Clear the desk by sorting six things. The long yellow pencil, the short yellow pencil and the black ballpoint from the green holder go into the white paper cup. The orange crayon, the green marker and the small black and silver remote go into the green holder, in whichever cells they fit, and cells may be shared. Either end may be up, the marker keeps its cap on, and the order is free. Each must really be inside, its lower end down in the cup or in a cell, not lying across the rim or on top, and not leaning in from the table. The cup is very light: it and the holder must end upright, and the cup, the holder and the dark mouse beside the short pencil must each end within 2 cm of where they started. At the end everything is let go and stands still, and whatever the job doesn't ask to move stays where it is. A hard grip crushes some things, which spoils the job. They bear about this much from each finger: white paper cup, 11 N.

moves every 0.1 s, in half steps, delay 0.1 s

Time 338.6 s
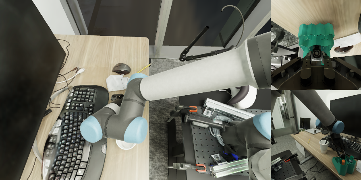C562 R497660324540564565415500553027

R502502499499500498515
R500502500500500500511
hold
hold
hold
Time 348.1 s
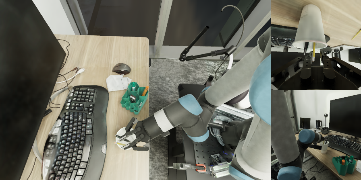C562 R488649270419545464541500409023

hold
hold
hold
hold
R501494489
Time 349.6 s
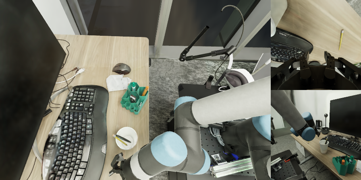C562 R481652236451583471550500414046

R475516405547482430500
R475518405550482433500
R476520409551482434500
R476520409550484435500
R475522405549484441500
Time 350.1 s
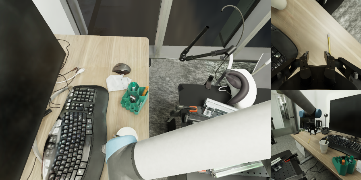C562 R476656214506600505562500422046

R474526400549484444500
R473532396541486456500
R472538395534490465500
R480540419518494481500
R487540445511498491500
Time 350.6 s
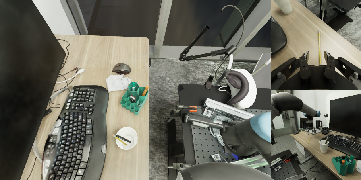C562 R471663192539584538570500429046

R496526480
R496512490
hold
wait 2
R505516506
R512530511
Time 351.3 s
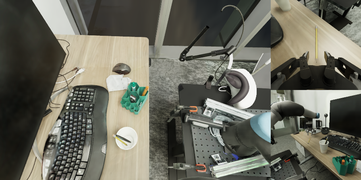C562 R470667188541582541570500429046

R515550514
R511558512
R505546509
R504532507
R501514504499500498460
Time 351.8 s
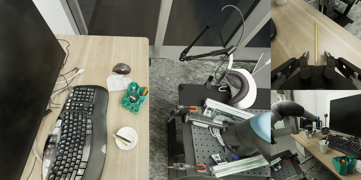C562 R472677189541582541570500429046

R501510504499500498460
R500504503500500500460
R501504502500500500469
R501504502500500500484
R501504504500500500494
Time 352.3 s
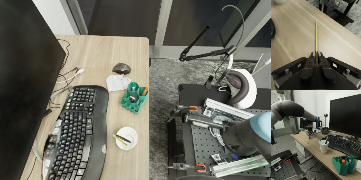C562 R472678190541582540570500429006

R501504504500502500494
R501504504502502499494
R501504502
R501504502
hold
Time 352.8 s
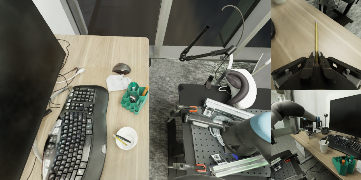C562 R472678190541582540570500428006

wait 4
R502484509
R505466514
R507430539495502504494
R509406559492506507494
R512388580486516517494
